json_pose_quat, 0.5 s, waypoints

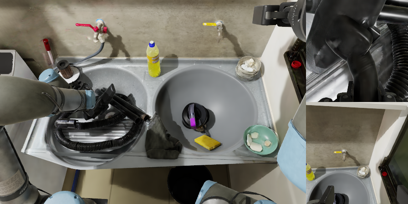R 260 -229 729, 80 -18 -57, -14 -98 11, 87. L 482 381 -17, -2 -37 -93, -54 -78 32, 34. Camera -109 -12 996, 55 7 -83, 6 -100 -5
{"right": {"position": [0.260, -0.229, 0.729], "rotation": [0.084, 0.885, -0.037, 0.456], "gripper": 0.087}, "left": {"position": [0.482, 0.381, -0.017], "rotation": [0.182, 0.942, -0.279, 0.041], "gripper": 0.034}}

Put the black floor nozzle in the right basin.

{"left": {"position": [0.478, 0.234, 0.101], "rotation": [0.128, 0.944, -0.300, 0.061], "gripper": 0.000}}
